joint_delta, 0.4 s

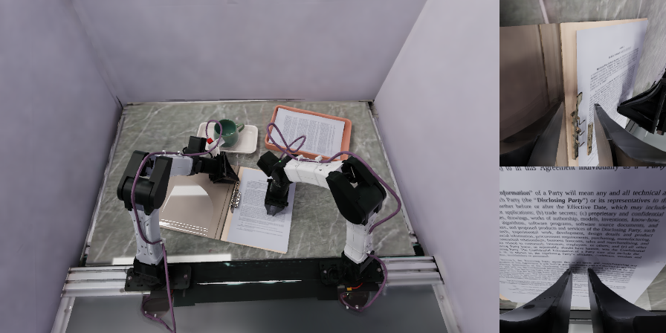R joints 39 110 67 -44 -5 53, 222 -68 17, -1 10 -99, -24 -97 -10, 18. L joints -17 116 61 0 43 -28, 351 70 31, 19 -77 -60, -13 -63 77, 35. Camera -180 31 957, 53 -2 -85, -3 -100 1

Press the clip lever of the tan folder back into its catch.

R499525467566510495499 L471500504510483477501
